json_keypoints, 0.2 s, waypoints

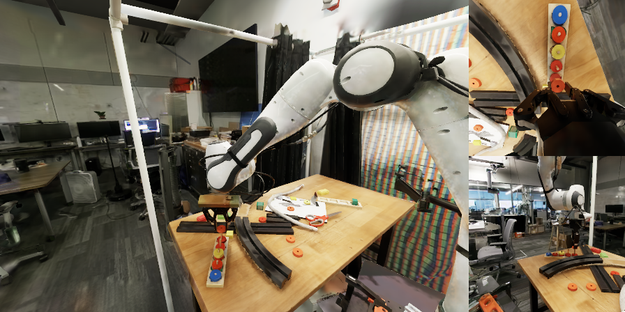R 627 105 78, 0 0 -100, 71 70 -1, 36. Camera 128 480 524, 72 -65 -24, -68 -73 -3
{"arm": {"points": [627.1, 105.6, 197.8, 606.8, 85.2, 77.9, 646.8, 124.8, 77.6]}}

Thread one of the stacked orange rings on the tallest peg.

{"arm": {"points": [629.0, 106.5, 190.6, 621.6, 98.8, 70.6, 636.0, 113.0, 70.5]}}
